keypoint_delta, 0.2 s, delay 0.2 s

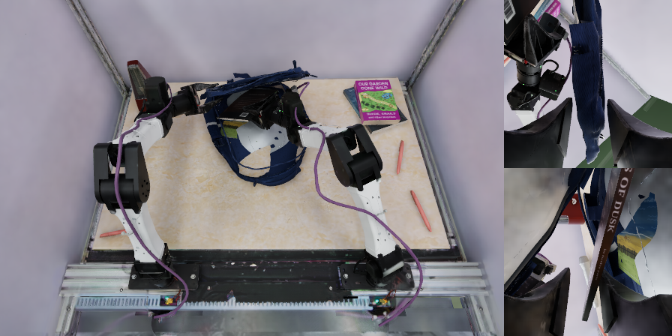R -40 853 693, -70 28 66, 22 96 -18, 32. L -138 721 661, 75 27 60, -25 -72 65, 40. Camera 956, -3 88 48, 100 3 0

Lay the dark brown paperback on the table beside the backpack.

R498537494502516500508522490 L500500500506518484494482516
